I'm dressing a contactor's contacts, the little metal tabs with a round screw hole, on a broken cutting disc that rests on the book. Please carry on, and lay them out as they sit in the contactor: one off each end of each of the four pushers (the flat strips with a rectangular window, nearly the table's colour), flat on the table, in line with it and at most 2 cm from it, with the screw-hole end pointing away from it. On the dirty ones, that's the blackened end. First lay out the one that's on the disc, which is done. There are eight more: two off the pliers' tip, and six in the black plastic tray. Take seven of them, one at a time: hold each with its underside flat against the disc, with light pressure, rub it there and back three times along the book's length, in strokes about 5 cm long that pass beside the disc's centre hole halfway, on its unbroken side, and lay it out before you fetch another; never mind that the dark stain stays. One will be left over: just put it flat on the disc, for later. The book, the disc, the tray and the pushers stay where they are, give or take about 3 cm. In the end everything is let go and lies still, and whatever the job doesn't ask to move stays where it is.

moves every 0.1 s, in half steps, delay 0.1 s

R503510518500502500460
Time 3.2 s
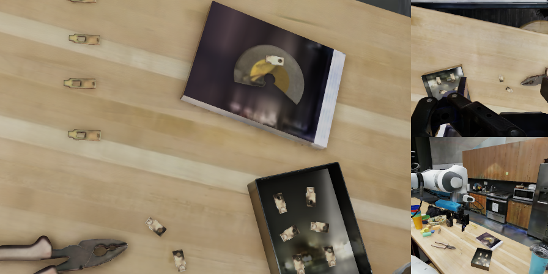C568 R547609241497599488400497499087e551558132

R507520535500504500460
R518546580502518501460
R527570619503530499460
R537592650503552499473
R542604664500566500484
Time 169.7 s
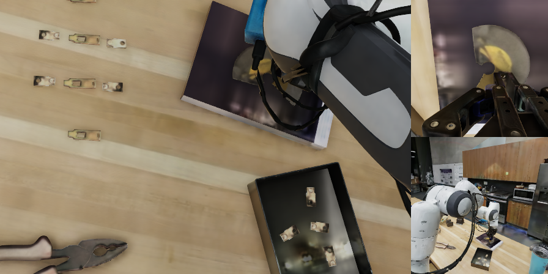C568 R568669326496600499529502596011e561555218

R525504496502498492490
R520504498502498492490
R514504499502498492490
R513504498502498492490
R513504498502498492490
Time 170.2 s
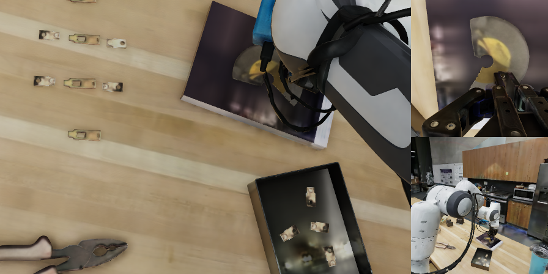C568 R569669326496600499529502596011e562555218

R513504498502498492490
R510504499502498492490
R507504497
R503504495
R500504493
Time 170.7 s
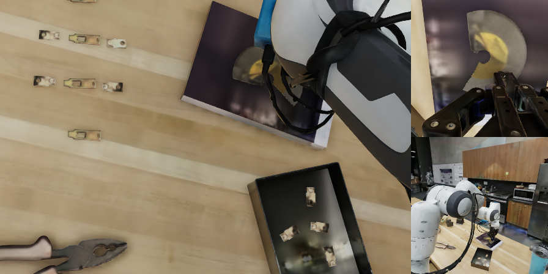C568 R571669326499600500527500596011e562555218

R500504493
R500502493
R483502497
R468500502
R439500513
R412498520
R416498520
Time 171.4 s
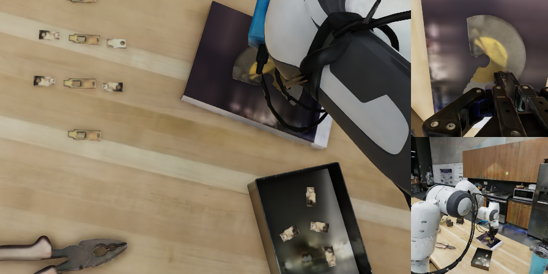C568 R569669327500600501527499596011e561555218

R422500521
R436500522
R473502514
R503502507
R537502492
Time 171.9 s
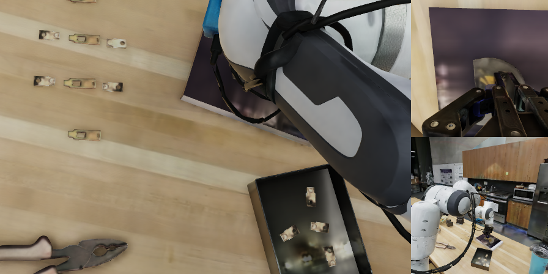C568 R558669328501600501527499596011e559555219

R565502480
R566502479
R565502473
R553500469
R516498477
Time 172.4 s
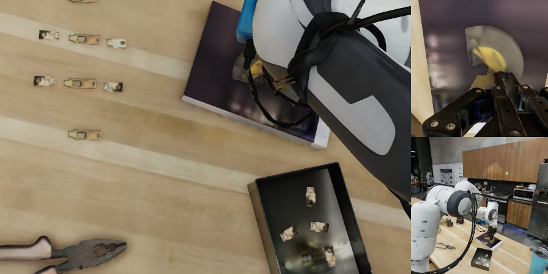C568 R570669328501600501528499596011e561555218

R483500485
R444500500
R414500512
R412500515
R413500518
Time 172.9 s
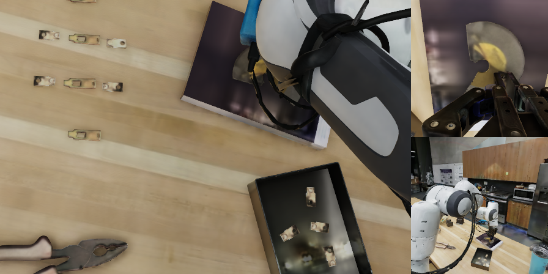C568 R567669328501600501527499596011e560555218

R427500522
R467500513
R500500504
R538502490
R566502479
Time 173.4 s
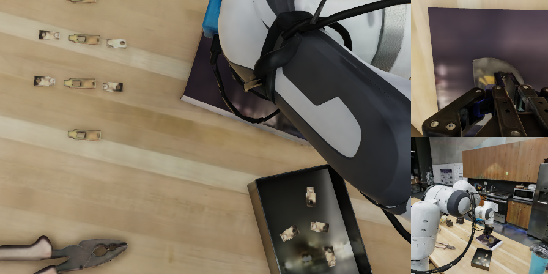C568 R559669329501600501527499596011e559555219

R567502477
R563500472
R552500468
R514498476
R481496484
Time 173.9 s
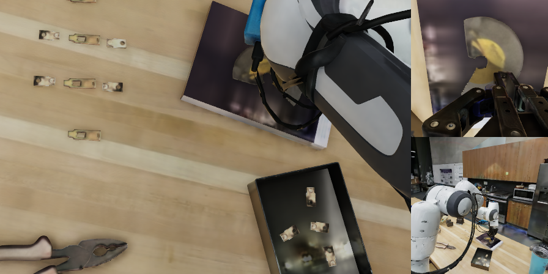C568 R570669327502600501528499596011e561555218

R443496499
R414496512
R411496512
R415500517
R428500520
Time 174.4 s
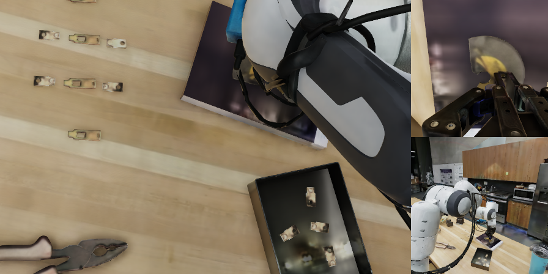C568 R562669328501600501526499596011e559555218

R467500513
R498504503
R536506491
R560508482
R567506477
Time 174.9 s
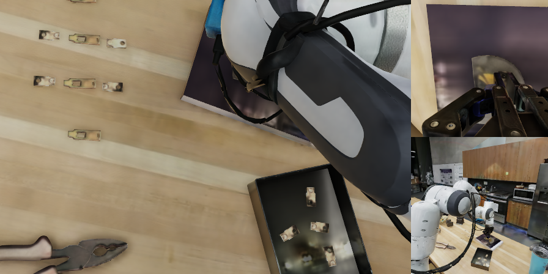C568 R561669329501600501528498596011e559555218

R564504471
R552500468
R533502468
R507502476
R488502486
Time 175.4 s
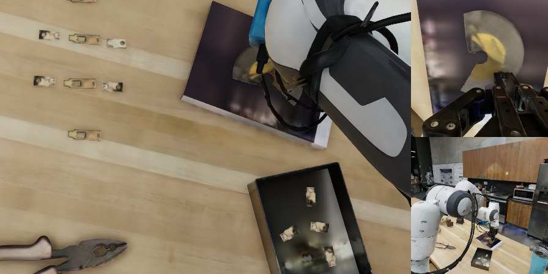C568 R572670327502600501528499596011e561555218

R476500490
R475500492
R470500496
R463500499
R460500502e483500506
R459498503
R464498502
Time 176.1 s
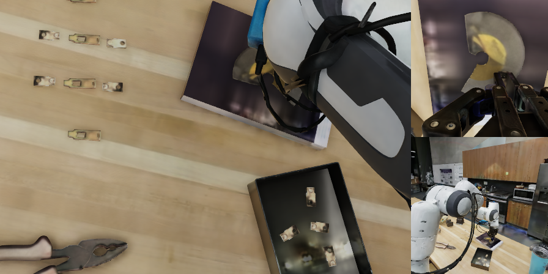C568 R571670327502600501527498596011e561555218

R468496502497502505490
R472496500497504505490
R475494499496504507490
R500500500500500500490
hold
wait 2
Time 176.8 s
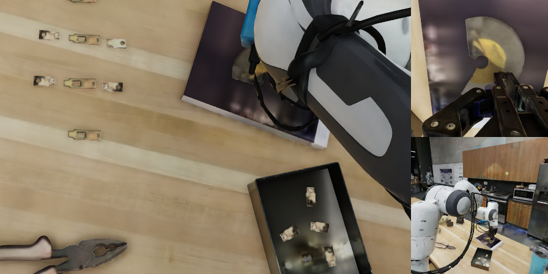C568 R570670328503600501526498596011e560555218

hold
hold
hold
hold
hold
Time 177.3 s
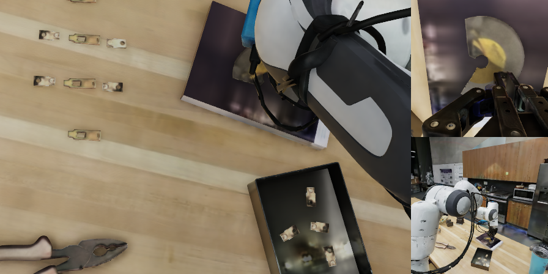C568 R570670328503600501526498596011e559555218

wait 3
R489484496
R479470492
R431464475499496502490
R383460458499494502490
R337460438496490502490
R311462423496490502490
R305464412495490504490
R310468408495490504490
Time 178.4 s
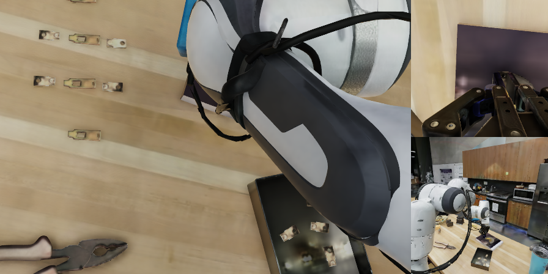C568 R548668323503600501518499598011e554553214

R316470410495488504490
R320472412495488504490
R321474414495488504490
R321476417495490504490
R348484426493492503490
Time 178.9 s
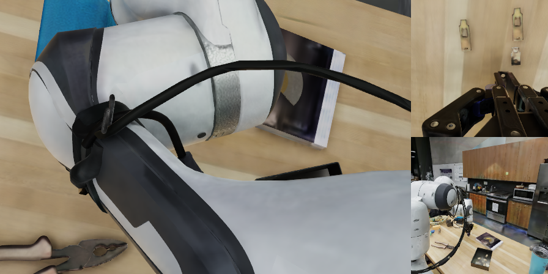C568 R513668310502600499506501600011e545550208

R373494436493492503490
R418506454493496503490
R450518470495498504490
R474520485495502504490
R481520496498504503490
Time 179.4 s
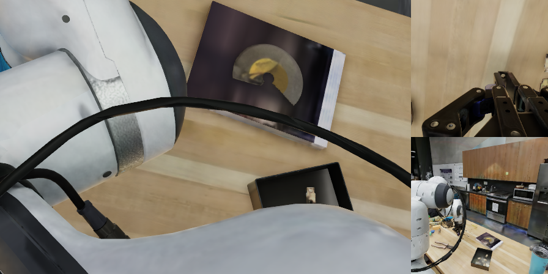C568 R494670300502600497499503600011e542550208

R484512500
R486506501
R487498502
R490492501
R490488501
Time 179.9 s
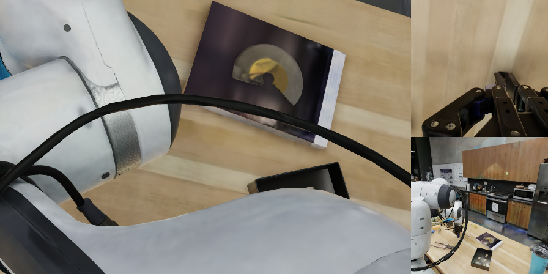C568 R493674300500600495499505600011e542551210

R490488501
R490488501
R490488501
R490488501
R493488500
R495488501
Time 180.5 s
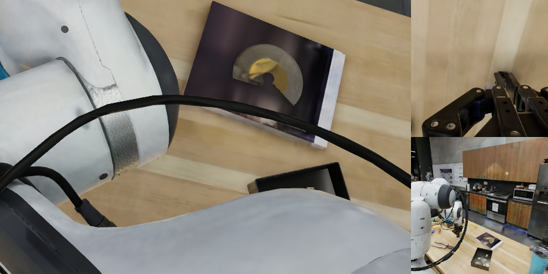C568 R493674300500600496500504600011e542551210

R499490502
R501490503
R503492502
R503496499
R504498498
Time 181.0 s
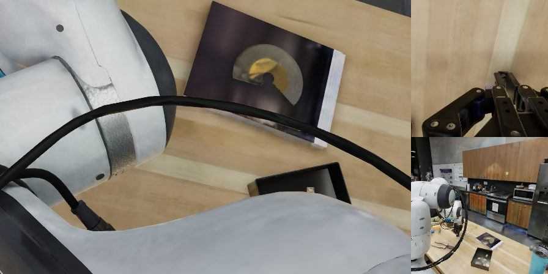C568 R492673300500600497501503600011e542551210

R504500498
R504500498
R504500498
hold
hold
hold
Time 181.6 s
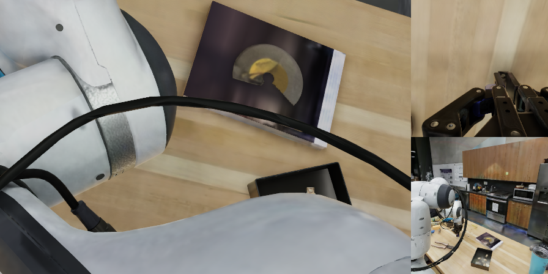C568 R492673300500600496501504600011e542551210

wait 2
R502506501
R502512501
R500514500
R500516500
R500516500499500502514
R500516500499500502511
R500516500499500502511
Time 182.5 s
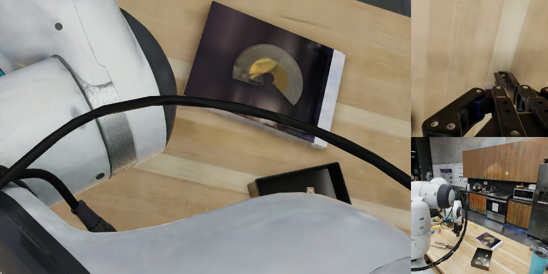C568 R492672300501600496500504600019e542551210

R500516500
R498516499
R498516499
R498514499
R497510501
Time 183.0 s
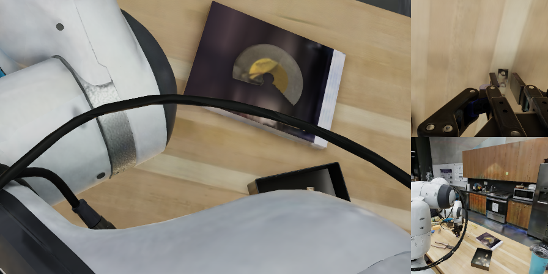C568 R492673300501600495500505600022e542551210

R498506503
R498502503
hold
R502474501500500500507
R503446499500500500507
